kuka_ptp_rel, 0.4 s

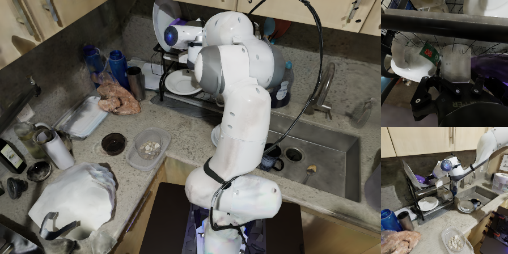R joints -3 20 23 -102 -90 141 92, 770 155 356, 81 -33 -49, 28 95 -17, 88. Camera -328 55 997, 65 11 -75, 16 -99 -1

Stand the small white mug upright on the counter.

PTP_REL {A1 0.05, A2 0.18, A3 0.01, A4 0.16, A5 -0.05, A6 -0.17, A7 -0.33}
GRIP(41.9)
